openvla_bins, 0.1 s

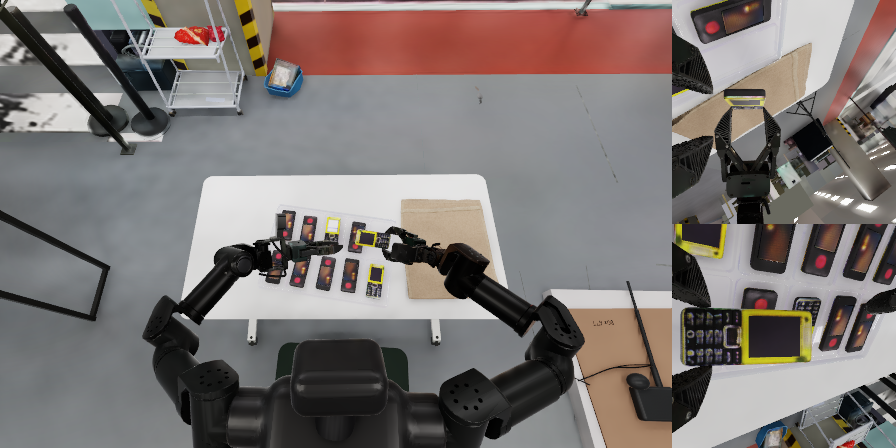R 173 61 1212, -54 -16 83, 16 -98 -8, 55. L 9 73 1147, 95 -10 31, 32 14 -94, 41. Camera 1243, -2 -42 -91

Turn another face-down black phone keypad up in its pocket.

129 129 133 115 137 158 128 128 128 128 128 128 128 112
